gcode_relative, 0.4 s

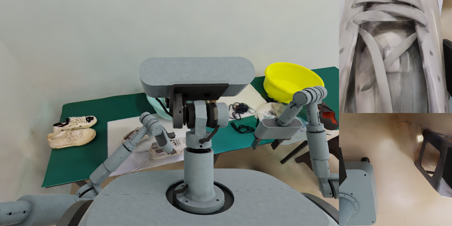R 387 -424 189, -3 0 -100, -2 -100 1, 88. L 463 13 83, 12 -35 -93, -95 -31 0, 77. Camera 6 47 885, 65 -3 -76, -4 -100 1

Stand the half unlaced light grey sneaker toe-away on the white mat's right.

T2 G91 G1 X21.0 Y-9.9 Z-0.3 A0.0 B-0.1 C22.0 S39.8
